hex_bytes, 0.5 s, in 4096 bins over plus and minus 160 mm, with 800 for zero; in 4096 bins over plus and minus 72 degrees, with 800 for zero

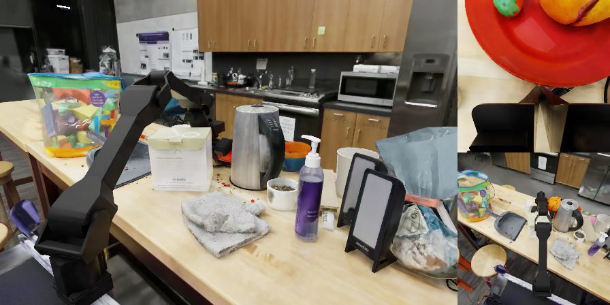R -52 340 913, 28 90 33, 77 -1 -63, 0. Camera 362, 0 33 95, 100 1 0

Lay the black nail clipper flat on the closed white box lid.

89780A842800800800FFF
